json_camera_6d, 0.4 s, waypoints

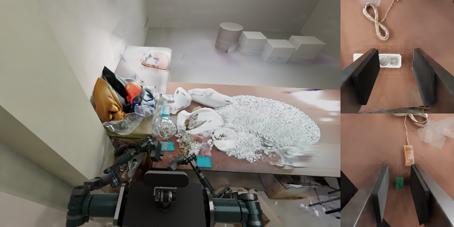R 12 431 1299, -34 33 88, 71 -52 47, 22. L -82 386 1315, 30 67 68, -14 73 -67, 34. Camera 1278, 3 -66 -75
{"right": {"position": [0.012, 0.431, 1.299], "rotation": [-0.616, -0.786, 0.055, 0.709, -0.522, 0.474], "gripper": 0.022}, "left": {"position": [-0.082, 0.386, 1.315], "rotation": [0.942, -0.104, -0.318, -0.143, 0.733, -0.665], "gripper": 0.034}}

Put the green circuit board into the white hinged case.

{"right": {"position": [0.012, 0.431, 1.299], "rotation": [-0.628, -0.777, 0.048, 0.700, -0.537, 0.471], "gripper": 0.022}, "left": {"position": [-0.078, 0.370, 1.309], "rotation": [0.937, -0.349, 0.026, 0.270, 0.671, -0.691], "gripper": 0.040}}
